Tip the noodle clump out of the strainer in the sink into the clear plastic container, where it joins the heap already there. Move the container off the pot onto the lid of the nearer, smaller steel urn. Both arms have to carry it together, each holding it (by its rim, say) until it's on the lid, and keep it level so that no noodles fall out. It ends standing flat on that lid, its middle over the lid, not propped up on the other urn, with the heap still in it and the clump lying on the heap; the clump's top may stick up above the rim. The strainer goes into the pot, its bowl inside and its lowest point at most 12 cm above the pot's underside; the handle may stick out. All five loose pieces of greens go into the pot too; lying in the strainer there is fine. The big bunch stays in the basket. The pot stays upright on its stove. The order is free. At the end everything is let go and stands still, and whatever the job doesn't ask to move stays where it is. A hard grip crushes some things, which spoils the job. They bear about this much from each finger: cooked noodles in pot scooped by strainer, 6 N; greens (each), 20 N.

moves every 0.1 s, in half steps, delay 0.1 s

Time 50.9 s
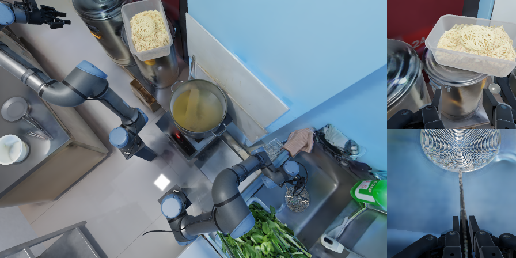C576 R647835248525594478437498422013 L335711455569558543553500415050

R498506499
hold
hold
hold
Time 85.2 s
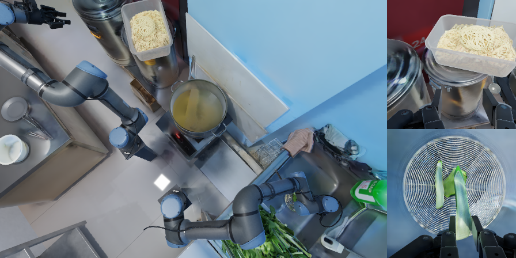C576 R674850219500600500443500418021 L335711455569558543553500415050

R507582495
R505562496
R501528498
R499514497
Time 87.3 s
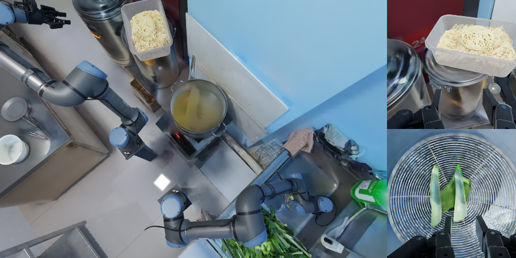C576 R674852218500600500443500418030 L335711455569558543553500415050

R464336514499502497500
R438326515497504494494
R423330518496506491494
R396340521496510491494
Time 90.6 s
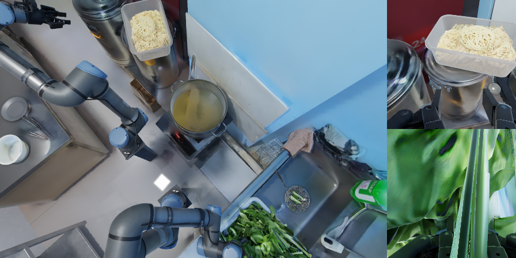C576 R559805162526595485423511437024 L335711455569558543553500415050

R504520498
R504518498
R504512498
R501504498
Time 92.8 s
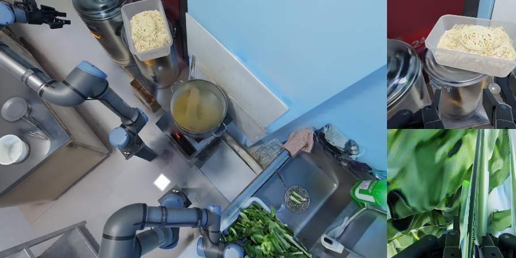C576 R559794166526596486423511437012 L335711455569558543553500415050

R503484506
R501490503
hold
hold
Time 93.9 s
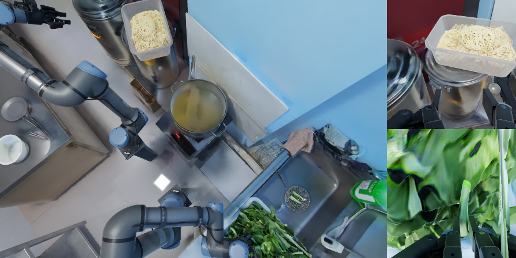C576 R566791173525596486424510436012 L335711455569558543553500415050

R596480597503492506500
R613476616503492506500
R619476622502492508500
R625476627504492509500
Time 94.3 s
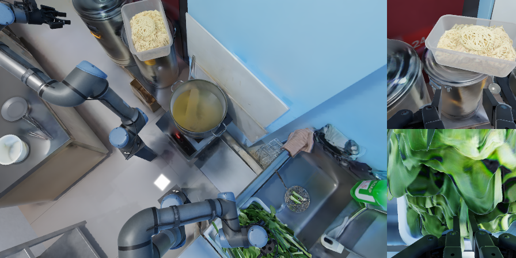C576 R585786193521597489427508432012 L335711455569558543553500415050

R626478626504492509500
R633490621504492509500
R639502615504490509500
R651528594503490511500
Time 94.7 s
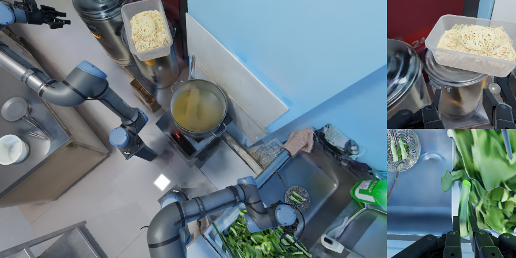C576 R610784215516598492430506429012 L335711455569558543553500415050

R657544579505488512500
R661574549505488512500
R660590530505488512500
R653610503505490512500
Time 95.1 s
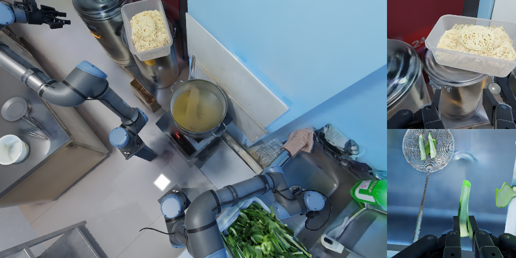C576 R639795226510599496435503424012 L335711455569558543553500415050

R650618492505488512500
R636630484503490511500
R627636483504490509500
R603648486502494508500
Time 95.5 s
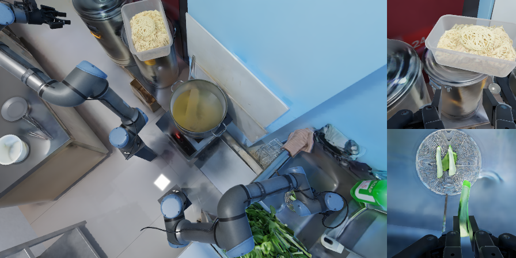C576 R665817225503600498440501420012 L335711455569558543553500415050

R587656485503494506500
R560658488
R545654489
R524632491
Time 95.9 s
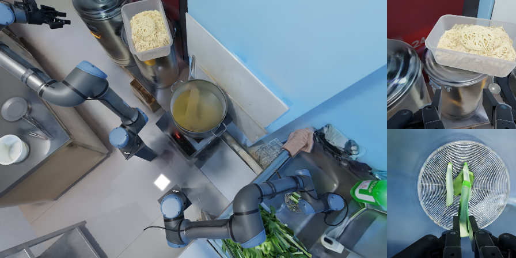C576 R678844222501600500442500418012 L335711455569558543553500415050

R515614495
R506578494
R505558496
R502528497
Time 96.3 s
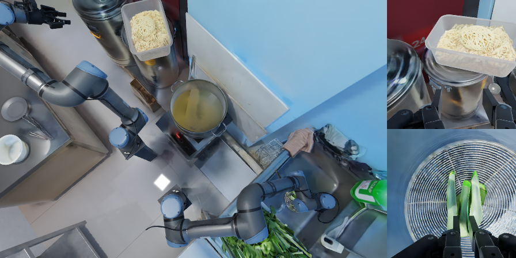C576 R680860222501600500442500418012 L335711455569558543553500415050

R501516498
R501504498
R499504497
hold
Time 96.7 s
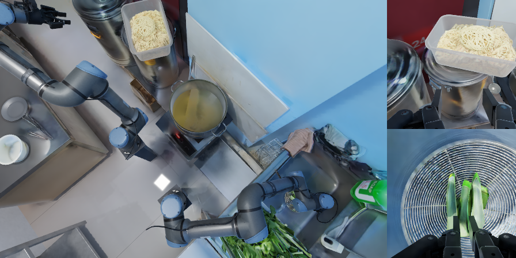C576 R680862222501600500442500418012 L335711455569558543553500415050

hold
hold
hold
R500500500500498500522
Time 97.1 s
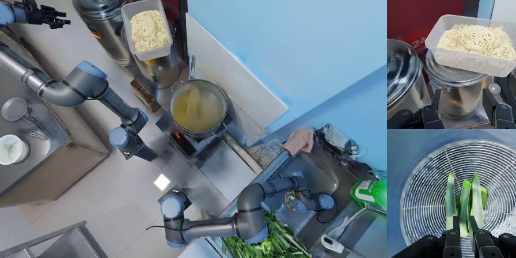C576 R680862221501600500442500418012 L335711455569558543553500415050

R500500500500498500522
R500500500500500500520
R500500500500500500509
hold
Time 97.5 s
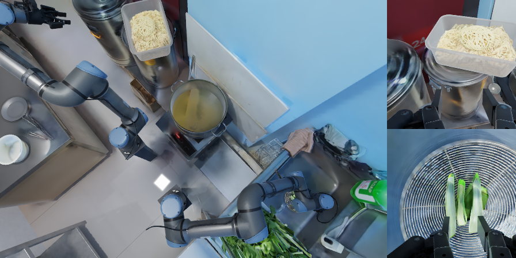C576 R680862221501600500443500418034 L335711455569558543553500415050

hold
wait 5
R499484502
R497468501
R494428503
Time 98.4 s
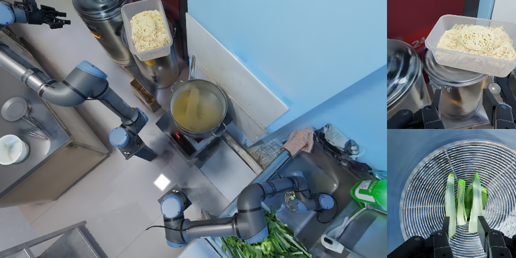C576 R680861221500600500443500418034 L335711455569558543553500415050

R493398505
R479362509
R468344512
R444334514499502497500
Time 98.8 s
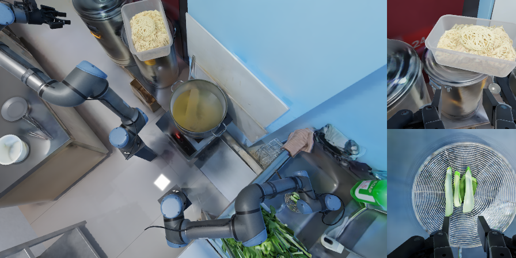C576 R676839222500600500443500418034 L335711455569558543553500415050

R429336515499504495500
R401348515497504494500
R390354515496504491500
R369370515496504491500
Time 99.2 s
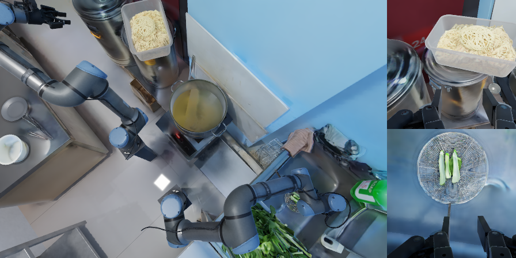C576 R660812224503600498441500419034 L335711455569558543553500415050

R362376515495506488500
R348392507495504488500
R345400501495504488500
R338420485495504488500
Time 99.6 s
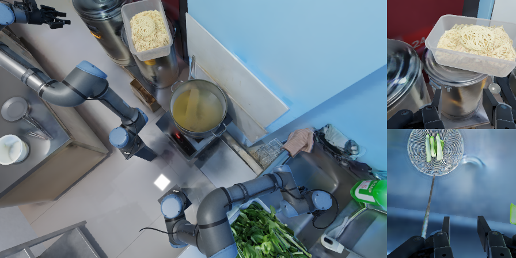C576 R633792226510599495439502421034 L335711455569558543553500415050

R335434474494506490500
R333460457494506490500
R336478445496506491500
R341502431497504489500
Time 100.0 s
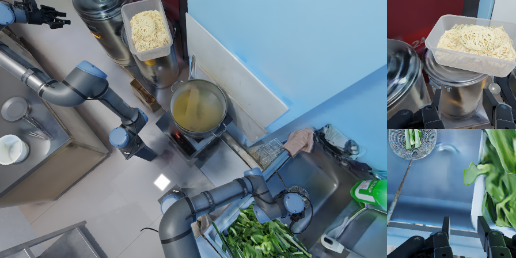C576 R603784219515598492436503423034 L335711455569558543553500415050

R344512426498504492500
R359522428498502492500
R372526431497504494500
R415544447497502494500
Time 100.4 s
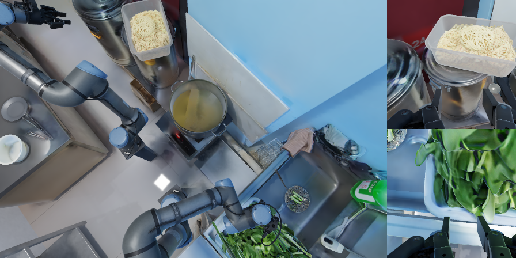C576 R576787206520597490435505424034 L335711455569558543553500415050

R450560459
R491576476
R507580483
R514566492
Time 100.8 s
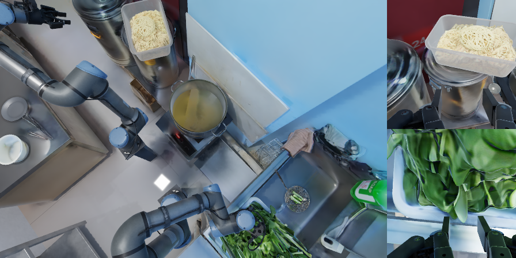C576 R571800200522597489435506425034 L335711455569558543553500415050

R510546494
R504520498
R501508498
R500500500
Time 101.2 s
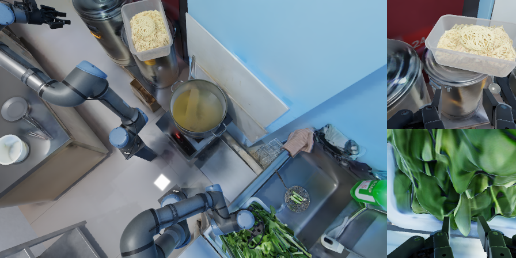C576 R572806199522597489435506425034 L335711455569558543553500415050

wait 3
R502508501501500498500
R502516501
R503522499502500497500
R504522498
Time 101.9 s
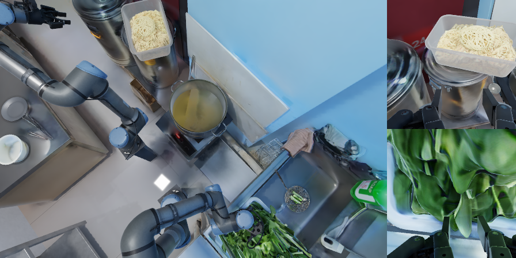C576 R572808199523597489435507425034 L335711455569558543553500415050

R504520498
R504520498
R503512499
R501506498
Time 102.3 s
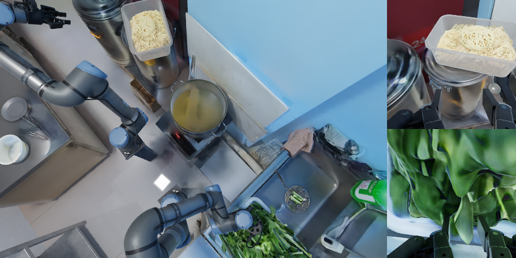C576 R573811199523597490435508425034 L335711455569558543553500415050

R500500500500500500487
R500500500500500500487
R500500500500500500488
hold
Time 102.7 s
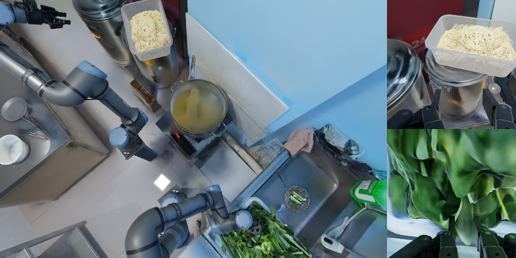C576 R573811199523597490435508425022 L335711455569558543553500415050

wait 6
R497490501
R495480501
R493460505
R493450508
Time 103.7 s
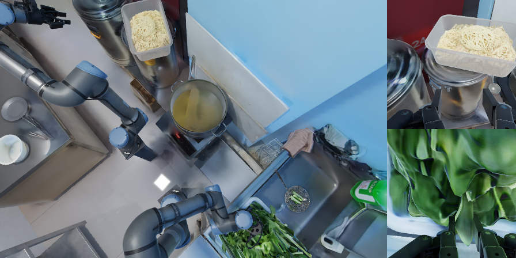C576 R572808199523597490435508425022 L335711455569558543553500415050

R502438513
R508438514
R514448512
R511464509
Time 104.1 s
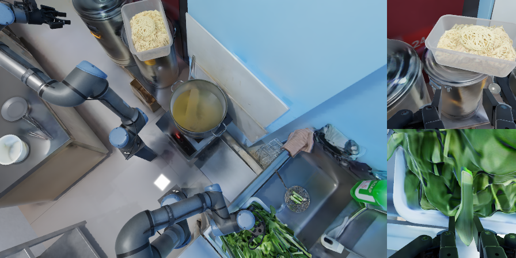C576 R573797201523597490435508425022 L335711455569558543553500415050

R509482505
R502492504
hold
hold
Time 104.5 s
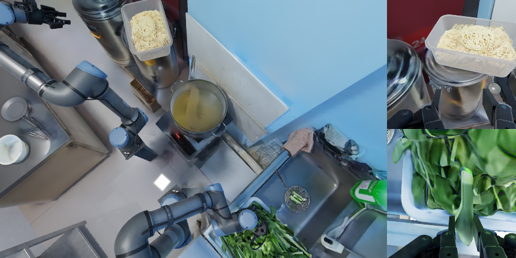C576 R574795202523597490435508425022 L335711455569558543553500415050

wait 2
R512496507
R523492513501500503500
R551482527501498505500
R566478538501498505500
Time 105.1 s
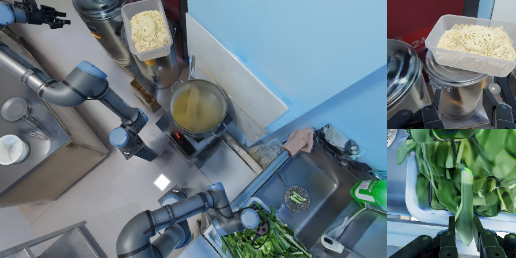C576 R577794204522597490435507425022 L335711455569558543553500415050

R596468553503496506500
R613464565502496508500
R641468572506494510500
R653476572505494512500
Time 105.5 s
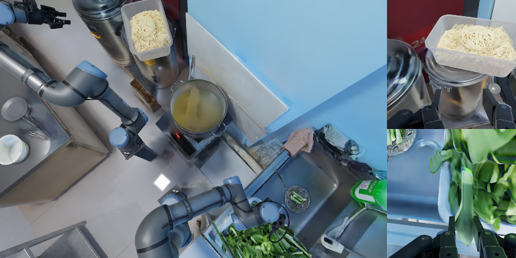C576 R597787215518598492436505423022 L335711455569558543553500415050

R667504555505494512500
R671524541504494514500
R668564514505494512500
R662582499505494512500
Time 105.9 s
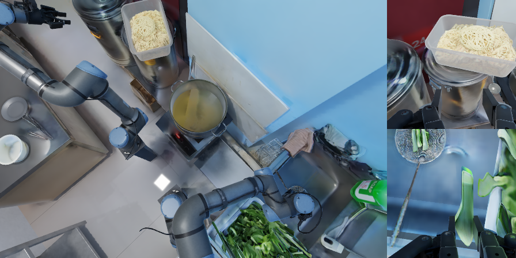C576 R628790224510599496439503421022 L335711455569558543553500415050

R648610475503496511500
R641618468503496511500
R623636463504496509500
R613640464505496507500
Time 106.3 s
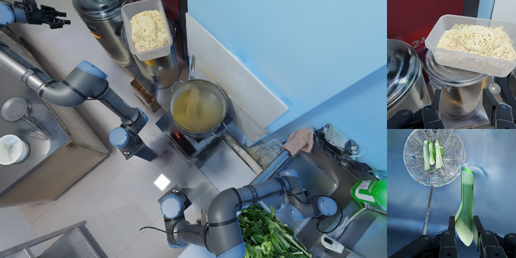C576 R654811219504600498441501419022 L335711455569558543553500415050

R591650470503498506500
R578654473
R554654483501498503500
R540650484
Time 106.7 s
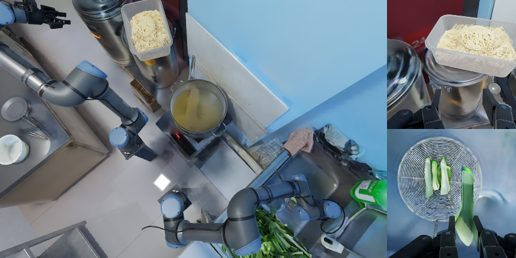C576 R669839214501600499442500418022 L335711455569558543553500415050

R522628490
R516610493
R509576496
R506556497
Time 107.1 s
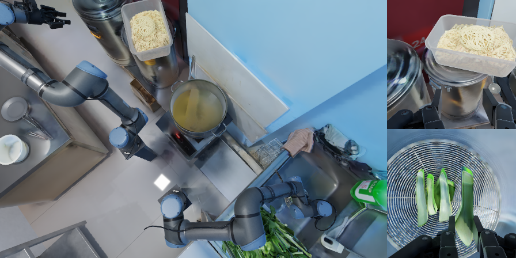C576 R673859213501600500443500418022 L335711455569558543553500415050

R502528497
R501514498
R501504498
R499504497
